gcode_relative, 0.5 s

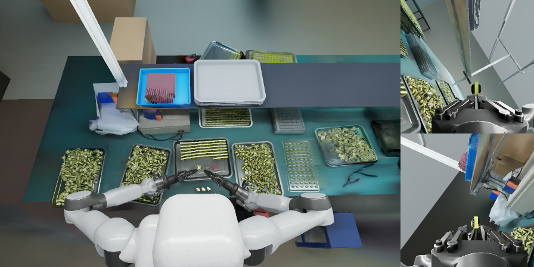R 317 -89 234, 49 85 20, 47 -7 -88, 28. L 326 -39 229, 30 -94 18, -49 1 87, 7. Camera 67 -36 1339, 40 -2 -92, -2 -100 2

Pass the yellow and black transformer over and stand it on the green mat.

T1 G91 G1 X3.8 Y7.0 Z1.3 A0.4 B0.1 C0.1 S28.8
T2 G91 G1 X-1.7 Y-1.3 Z0.0 A-0.9 B0.4 C0.4 S1.2
